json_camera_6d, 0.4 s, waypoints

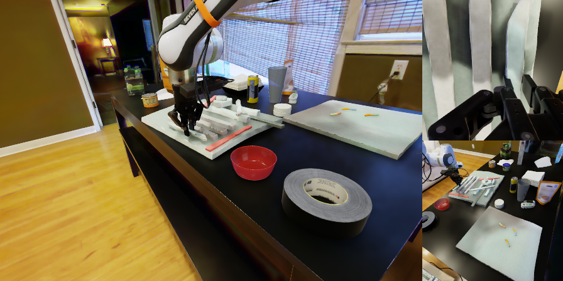R -76 -33 711, 7 89 45, -74 35 -57, 19. Camera 337, -6 -89 -46
{"arm": {"position": [-0.076, -0.033, 0.711], "rotation": [0.664, 0.297, -0.686, -0.745, 0.346, -0.571], "gripper": 0.019}}

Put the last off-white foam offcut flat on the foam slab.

{"arm": {"position": [-0.078, -0.031, 0.714], "rotation": [0.665, 0.303, -0.682, -0.745, 0.339, -0.575], "gripper": 0.031}}
